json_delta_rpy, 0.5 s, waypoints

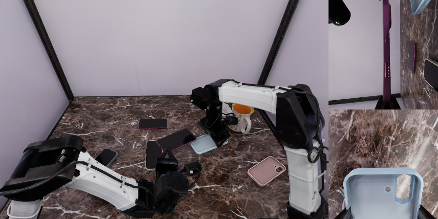R 320 -209 89, 1 -16 -99, -92 -38 6, 75. L 213 -13 144, 100 -6 -7, -7 6 -100, 8. Camera -174 -5 666, 77 0 -64, -1 -100 -1

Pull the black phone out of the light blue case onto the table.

{"right": {"position": {"x": -110.4, "y": -25.3, "z": -13.0}, "rotation": {"roll": 1.7, "pitch": -1.6, "yaw": 5.8}, "grip": 0.58}, "left": {"position": {"x": 105.2, "y": 129.9, "z": -41.6}, "rotation": {"roll": -12.0, "pitch": 9.7, "yaw": 24.6}, "grip": 0.00}}
